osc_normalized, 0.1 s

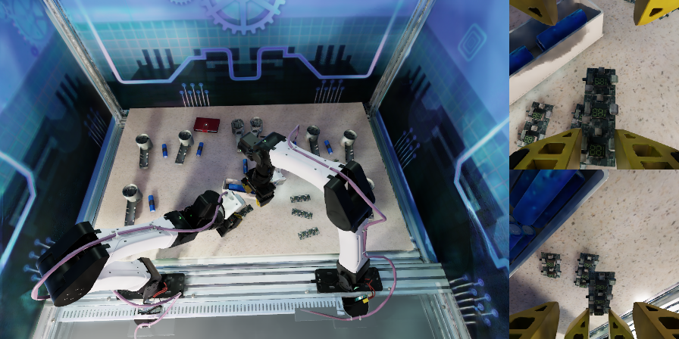R 253 -18 104, -16 23 -96, -82 -57 0, 51. L 206 43 68, 42 -59 -69, -82 -58 1, 25. Camera -147 -8 901, 54 -2 -84, -3 -100 0

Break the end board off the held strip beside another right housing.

[0.000, 0.000, 0.000, 0.000, 0.000, 0.000, -0.09, -0.001, 0.000, -0.003, 0.007, 0.004, -0.004, 0.72]
